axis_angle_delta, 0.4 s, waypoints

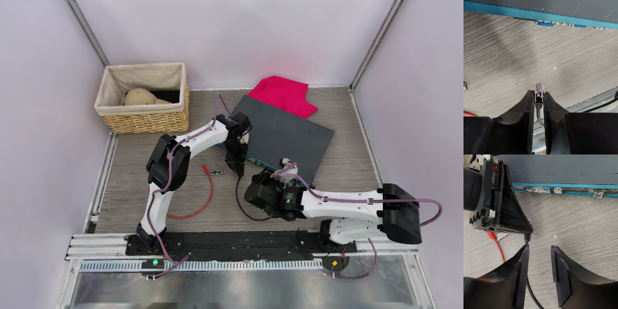R 200 -73 124, 88 6 -47, -22 -83 -51, 25. L 267 -10 48, -12 -30 -95, -22 -92 32, 9. Camera -174 6 951, 50 2 -87, -1 -100 -3

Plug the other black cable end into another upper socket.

right position: -0.4 0.0 -0.6; rotation: 0.08 -0.90 -0.43 0.6; gripper: 2.5
left position: -1.2 -6.2 4.4; rotation: -0.92 0.38 -0.07 27.4; gripper: 0.0
